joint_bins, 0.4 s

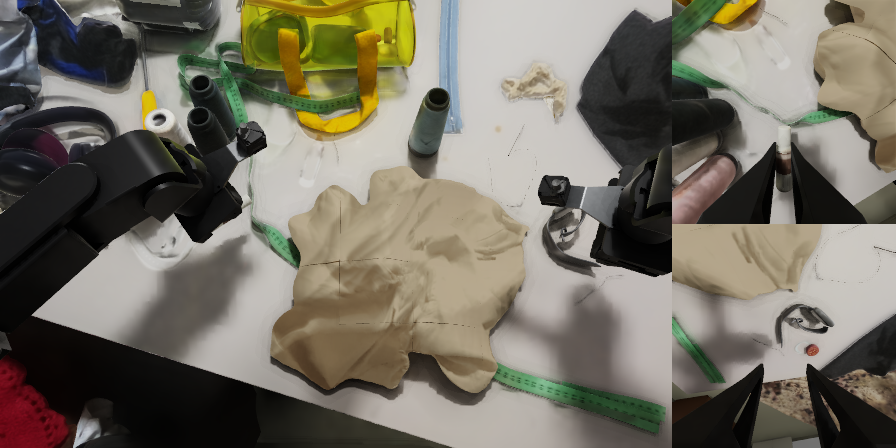R joints -62 49 72 -77 -59 42 81, 473 -328 103, 6 -13 -99, 93 -34 11, 49. L joints 54 -31 -65 76 59 -13 -69, 520 139 69, 19 -25 -95, -78 -62 0, 16. Camera 283 -14 632, 36 2 -93, 3 -100 -1

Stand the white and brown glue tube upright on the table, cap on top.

128 128 128 128 128 128 128 129 119 112 123 130 123 105 148 0
